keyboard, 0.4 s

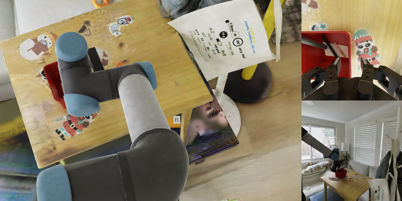R -228 1096 533, -14 99 7, 40 12 -91, 40. Camera 1744, 0 91 42, 100 0 0

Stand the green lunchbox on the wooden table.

> d1 r13
